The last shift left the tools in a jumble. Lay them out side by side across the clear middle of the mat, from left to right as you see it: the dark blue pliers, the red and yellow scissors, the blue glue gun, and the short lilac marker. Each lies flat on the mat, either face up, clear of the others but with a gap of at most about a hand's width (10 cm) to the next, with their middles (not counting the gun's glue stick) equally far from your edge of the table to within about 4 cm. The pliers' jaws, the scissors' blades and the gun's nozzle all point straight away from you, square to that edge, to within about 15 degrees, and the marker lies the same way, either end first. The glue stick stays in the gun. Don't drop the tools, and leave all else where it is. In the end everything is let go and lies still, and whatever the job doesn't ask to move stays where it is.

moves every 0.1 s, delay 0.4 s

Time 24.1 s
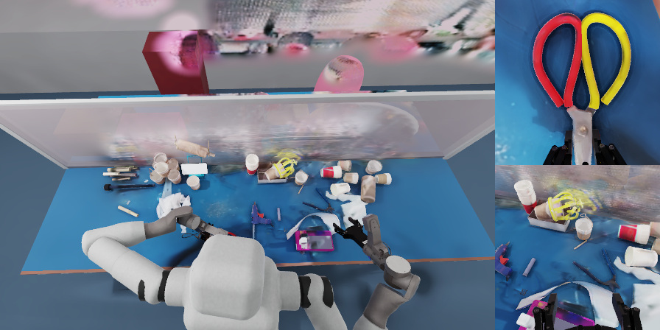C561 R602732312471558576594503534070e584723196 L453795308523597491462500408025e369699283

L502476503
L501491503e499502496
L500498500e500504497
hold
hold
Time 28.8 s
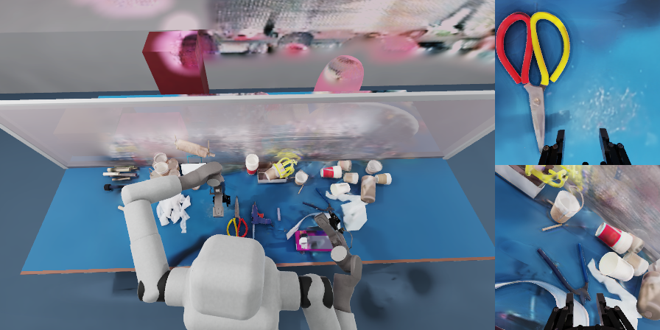C561 R596768333510561579574443535029e582729204 L461779346501599483400500494044e401678315

R503509527470492487500 L440485508505499500500
R511504521471493490500 L440485508505499500500
R514503516469493492500e503471578 L440486508506499501500
R517498512471494494500e502458571 L446488507505499501500
R518495510473494496500e501445566 L453489506504499500500
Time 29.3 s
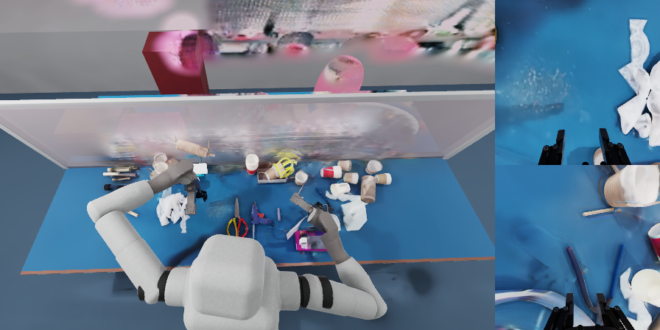C561 R590783346521588542555454570029e609724244 L431772350501600492400500494044e382675301

R520493506476495497500e499443556 L467491506503499500500
R522491504478496498500e495445549 L478493504
R520490505485498498500e493457537 L490496502
R517489507491499498500e493470524 L495498502
R509493506497499498500
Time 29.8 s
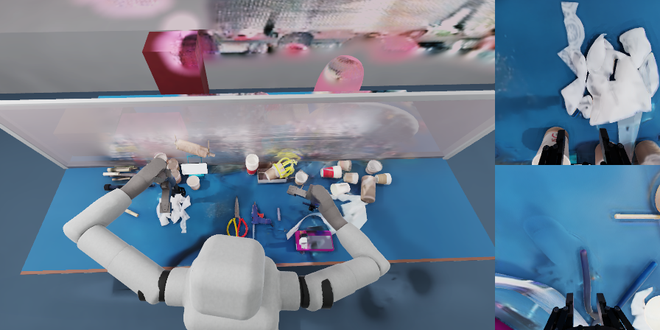C561 R592788347521598505544486589029e612710271 L407767354500600499400499494044e372676289

R503497503
hold
hold
hold
R503510499
